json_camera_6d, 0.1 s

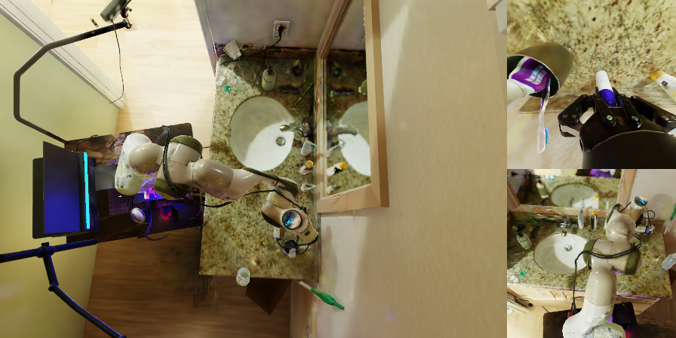R 236 254 1204, 30 23 92, 15 -97 19, 35. Camera 1311, 0 -19 -98
{"arm": {"position": [0.236, 0.254, 1.204], "rotation": [-0.941, -0.078, 0.328, 0.148, -0.970, 0.193], "gripper": 0.035}}

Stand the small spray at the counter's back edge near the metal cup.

{"arm": {"position": [0.236, 0.254, 1.204], "rotation": [-0.941, -0.078, 0.328, 0.148, -0.970, 0.193], "gripper": 0.075}}
